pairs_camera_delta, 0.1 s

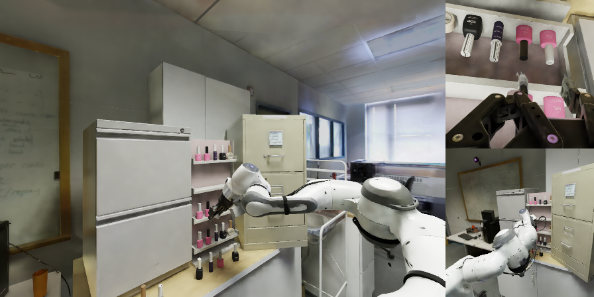R -48 347 893, -47 76 44, -67 1 -74, 46. Camera 573, -1 -100 1

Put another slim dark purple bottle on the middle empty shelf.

position x=+2 y=+56 z=-35 rotation rx=-8.2 ry=-11.4 rz=-10.0 grip=+1
